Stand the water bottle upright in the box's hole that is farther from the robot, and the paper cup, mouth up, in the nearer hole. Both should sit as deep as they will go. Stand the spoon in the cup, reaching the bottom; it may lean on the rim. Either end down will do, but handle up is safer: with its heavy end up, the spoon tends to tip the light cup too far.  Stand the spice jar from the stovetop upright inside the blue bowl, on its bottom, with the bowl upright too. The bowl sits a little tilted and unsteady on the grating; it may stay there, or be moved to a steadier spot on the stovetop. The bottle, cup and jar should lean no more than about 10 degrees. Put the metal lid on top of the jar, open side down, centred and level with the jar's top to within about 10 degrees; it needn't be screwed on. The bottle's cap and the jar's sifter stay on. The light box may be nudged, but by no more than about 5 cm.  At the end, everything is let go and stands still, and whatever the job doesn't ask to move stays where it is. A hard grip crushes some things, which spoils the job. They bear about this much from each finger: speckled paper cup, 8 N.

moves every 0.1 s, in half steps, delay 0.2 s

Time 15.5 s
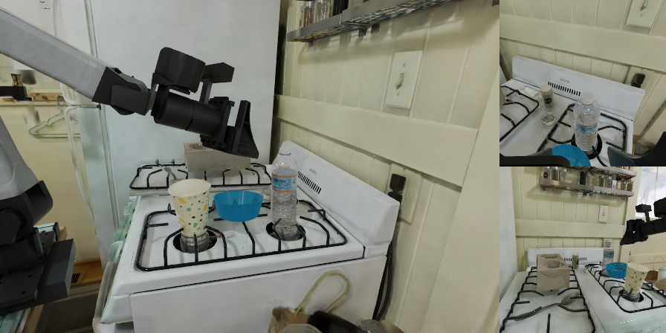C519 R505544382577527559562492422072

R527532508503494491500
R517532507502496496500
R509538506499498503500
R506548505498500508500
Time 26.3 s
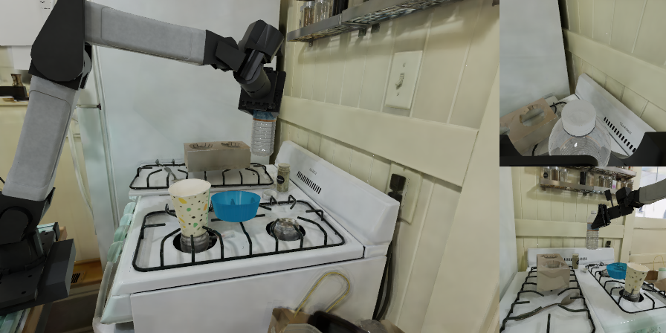C519 R513526424528533590595502470052

R500490500
R499490498
R500490500
R501490497
R501490497
R502490499
R502490499
R501492497
R499494498
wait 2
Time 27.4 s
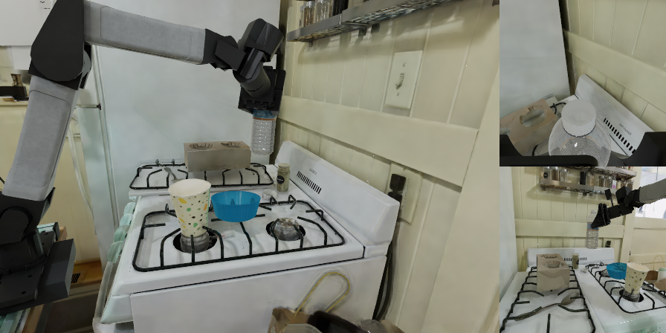C519 R513525424528532591595501470052

R502506499
R503508501
R503508501
R500510514498504501500
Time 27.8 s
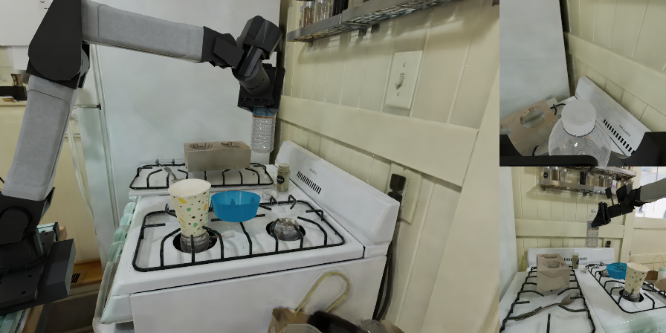C519 R513524424528532591595501470052

R496514529499508503500
R484512555499508503500
R472514573501508504500
R470514572499508506500
R471512571499508506500
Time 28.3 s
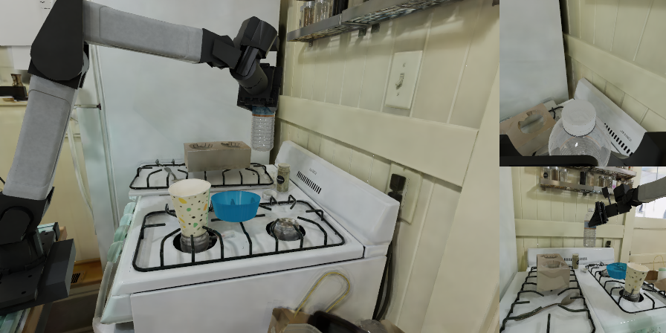C519 R511524431530531590595499469052

R477508569501510504500
R481504571501510502500
R493504553501510502500
R492506559499508503500
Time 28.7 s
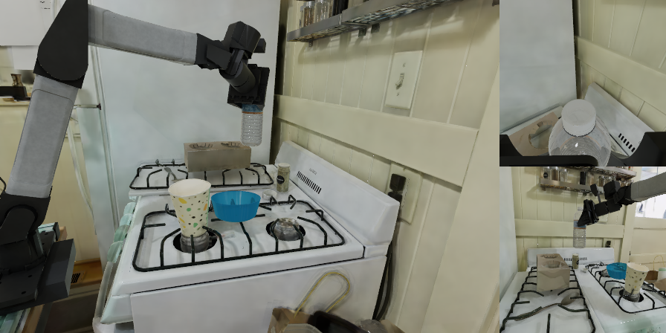C519 R504523443529531590595499469052

R493510563499508503500
R487518577498508504500
R494536562497508507500
R488548567494506509500
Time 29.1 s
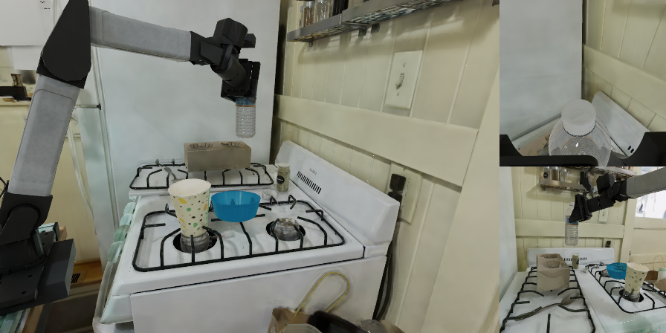C519 R498518453531529591595497468052

R489554568492506510500
R486550578492506510500
R492546559491506508500
R488546564496504505500
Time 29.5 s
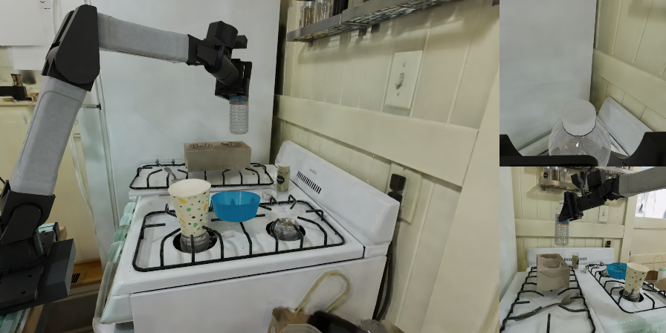C519 R493519464531529591595497469052

R489548568499502503500
R496568551
R502584535501502502500
R509604516
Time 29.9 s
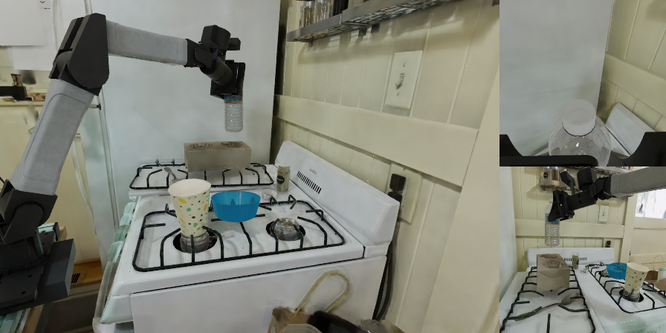C519 R488520473529527592596497471052

R513618505496504505500
R523608501495506506500
R533584502496506505500
R539572504498506504500
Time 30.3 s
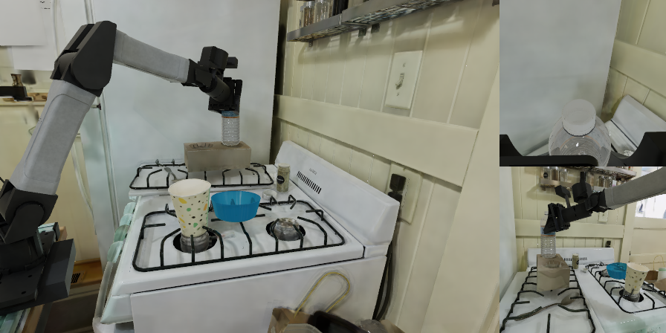C519 R486535474527531591596499472052

R540578502496506505500
R538582505496504505500
R532578512496500505500
R525578512495498506500
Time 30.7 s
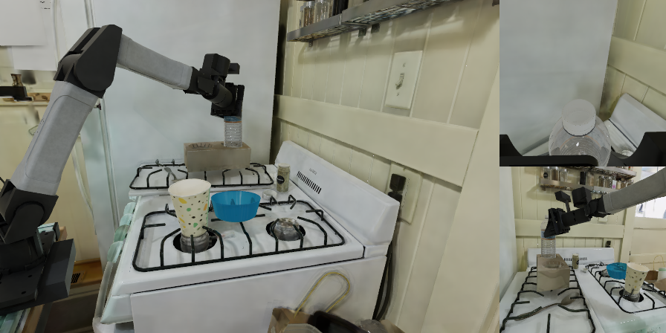C519 R490537475529528591595497470052

R521576510493500505500
R519570506495500503500
R519560504
R518560502495502503500
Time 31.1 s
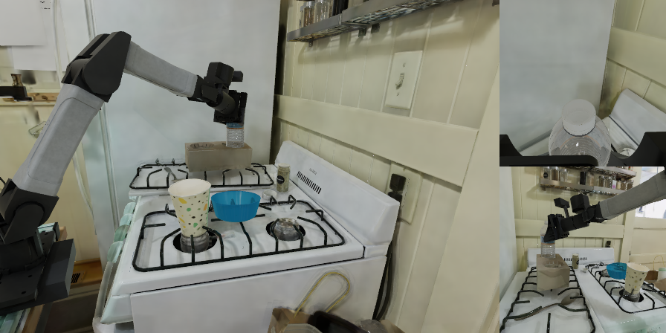C519 R491542476528530591596498471052

R516570499493502505500
R515578497490502507500
R514578495490502507500
R514576495490502507500
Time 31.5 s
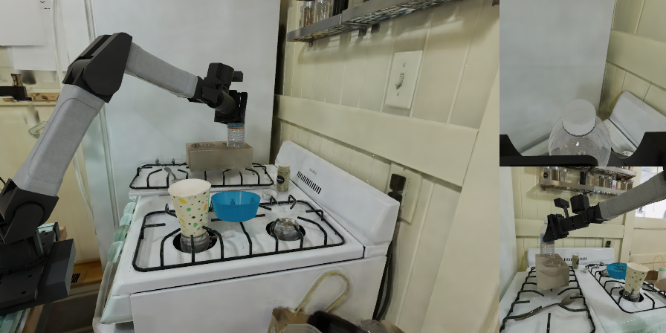C519 R491541477528528592596498471052

R514572495490502507500
R514570495492502506500
R515568497492502506523
R511564495492502506523
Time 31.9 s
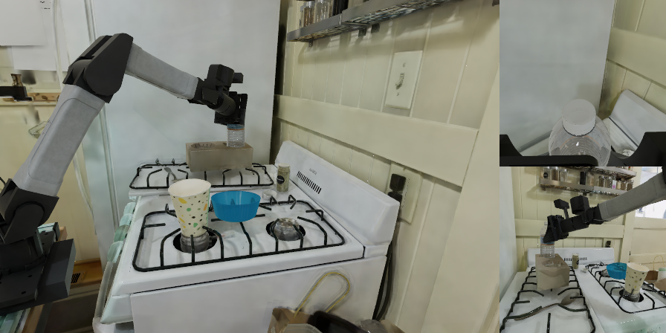C519 R491542477528528592596498471052

R508548494492500506516
R500538493492500506500
R495542493488500508500
R491542494490500510500
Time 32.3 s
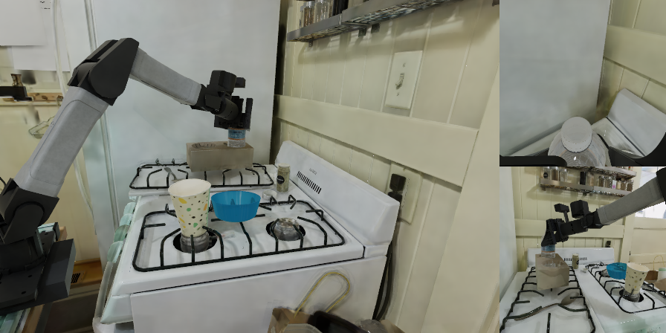C519 R494545477529527592595497470075

R491538494490500510500
R491528494491500508500
R492516496495500506500
R493506497
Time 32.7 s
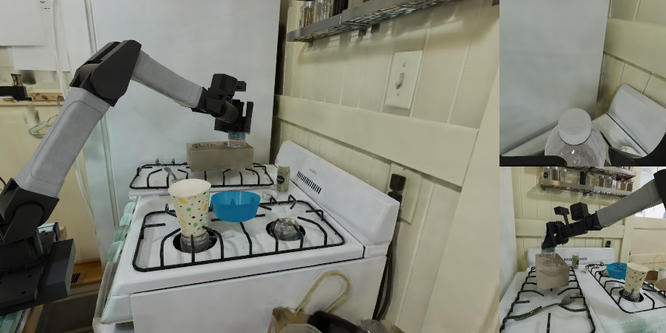C519 R494549477529530591595498470075

R496502501
hold
hold
hold
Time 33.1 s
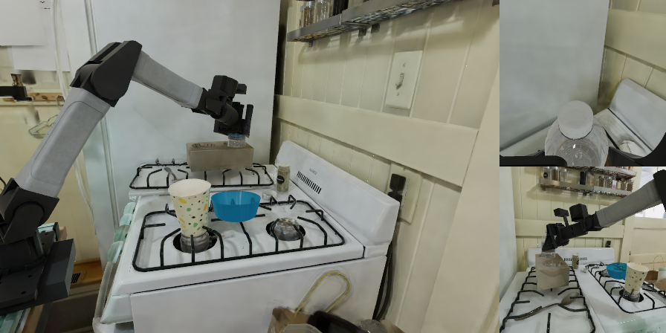C519 R493551476528532590596499470075

R500496500
R500496500
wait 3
R500496500
R500496500
R500496500
R502494499
R502494499
R501494502
R501494502
R501494502
R501494502
R501494502
R501494502
R501494502
R501494502
R498486490502498496500
R495478479
R486472456502496496500
R481456438504496495500
R483438419506498491500
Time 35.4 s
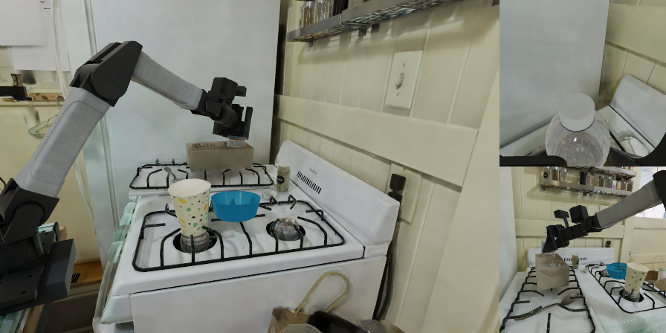C519 R492553475527534590596500471075

R485428415506500488500
R491436441508500487500
R491454441505504489495
R489476432501508494495
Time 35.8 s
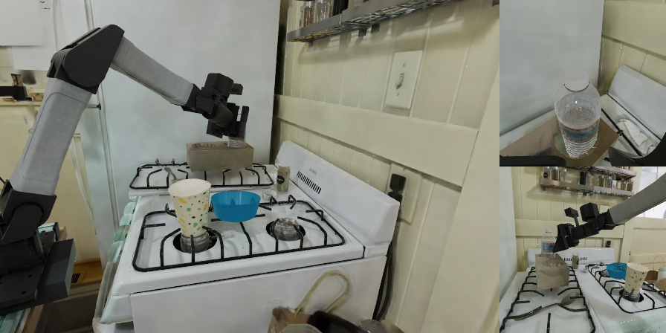C519 R488549461528535589595501469075

R487492421496510498500
R491492414496514501496
R492490411496516501500
R487496407493516505500
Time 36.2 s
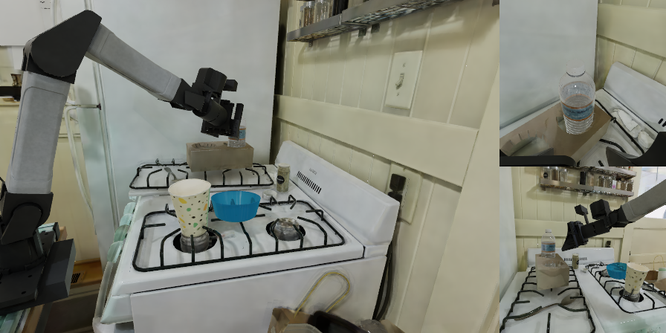C519 R486548453531536588594502467068

R489496432495512503508
R487502431493512505496
R482510425491512508500
R475518408489514512500
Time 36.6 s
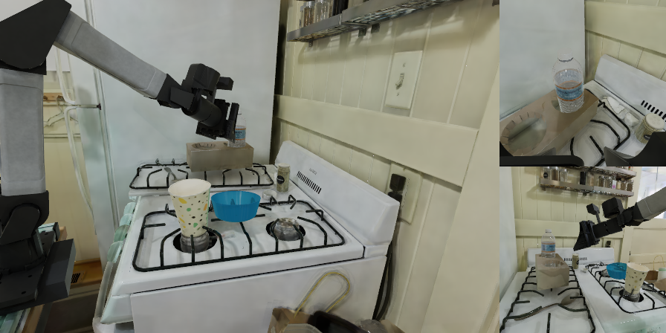C519 R484547441536537585592502460062

R484510428491512508505
R482508428493510507496
R476510424493510507500
R469518410490510510500
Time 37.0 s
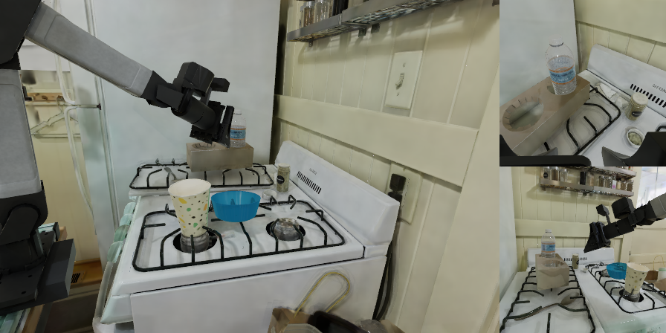C519 R482549430540541582589504455057

R467514403490510510496
R465512407491506508500
R462516410490504507500
R462520410490504510500
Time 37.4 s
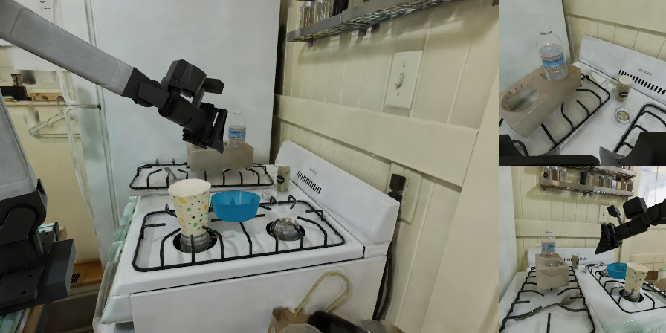C519 R479550417544545578585506448045

R461522408488504511500
R462522410488504511500
R459522409490506510495
R457524410491504511495
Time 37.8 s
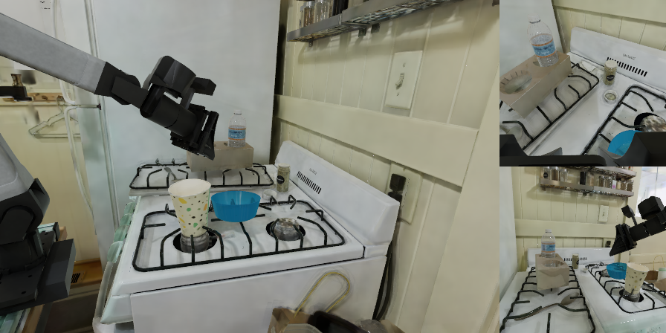C519 R476550403547548574582507443046

R458524415491504511495
R462522414491504511495
R462520414491504511493
R463520421492504510500
